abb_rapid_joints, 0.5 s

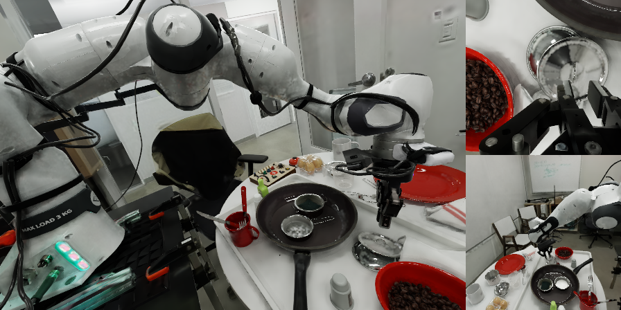R joints -1 82 -29 -54 27 116 25, 645 -224 87, -27 -3 -96, 74 63 -23, 24. Camera 228 -453 506, 31 88 -35, 87 -41 -26
MoveAbsJ [-1.1,82.2,-28.5,-54.3,26.7,116.0,25.5], vmax, fine, tool0;
g_MoveTo 23.6;

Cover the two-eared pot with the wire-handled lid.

MoveAbsJ [-2.3,87.1,-28.1,-51.0,27.9,118.4,39.3], vmax, fine, tool0;
g_MoveTo 23.9;
